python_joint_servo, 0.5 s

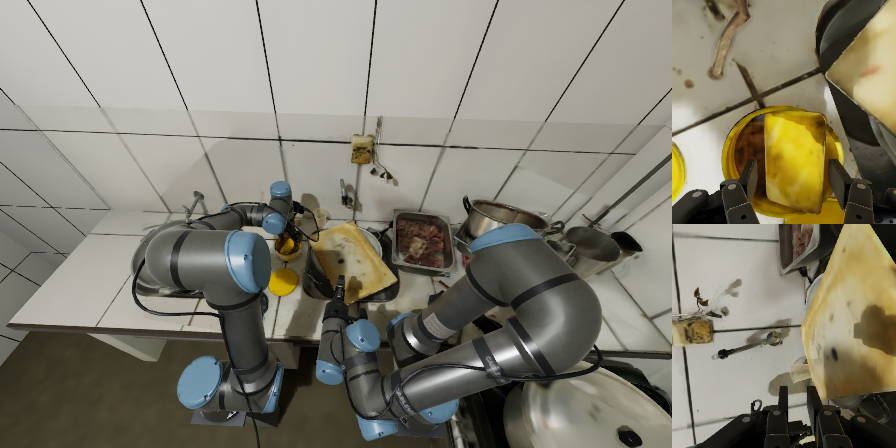R joints 16 -73 -145 -108 24 239, 320 -54 193, 97 -8 -24, -24 6 -97, 20. L joints -89 -110 -104 -57 91 23, 566 183 80, 0 0 -100, -38 -93 0, 67. Camera -121 -46 984, 67 2 -75, 4 -100 1
right.servo_j([0.277, -1.266, -2.523, -1.880, 0.410, 4.179])
right.gripper.move(0.020)
left.servo_j([-1.560, -1.919, -1.821, -0.992, 1.596, 0.393])
left.gripper.move(0.067)

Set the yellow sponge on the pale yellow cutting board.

left.servo_j([-1.560, -1.937, -1.835, -0.960, 1.596, 0.393])
left.gripper.move(0.066)
